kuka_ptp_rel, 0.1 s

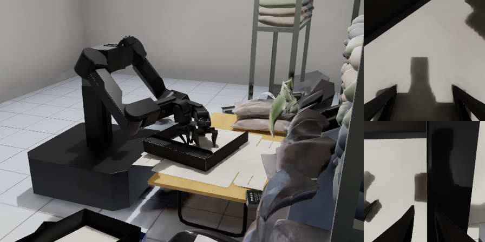R joints -55 24 77 -96 -59 -84 76, 465 -127 93, 24 -5 -97, -27 -96 -2, 28. L joints 33 -14 -39 70 30 -28 -51, 508 27 16, 34 -53 -78, -84 -55 0, 80. Camera 1005 -1658 793, -33 88 -34, 94 35 0

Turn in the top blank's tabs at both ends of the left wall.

R: PTP_REL {A1 1.56, A2 2.64, A3 -2.77, A4 -2.18, A5 -1.93, A6 2.23, A7 -1.90}
R: GRIP(54.6)
L: GRIP(79.8)
